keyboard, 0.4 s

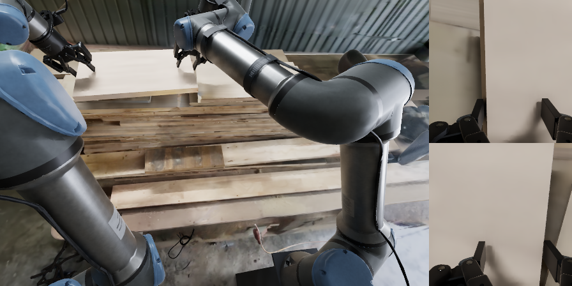R -68 503 707, -36 93 5, 90 33 29, 62. L -429 507 634, 29 93 22, 92 -33 20, 62. Camera 849, 7 82 57, 100 -9 0

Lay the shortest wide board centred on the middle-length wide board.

R> d25 f1 w3 x1 L> d25 w5 x1
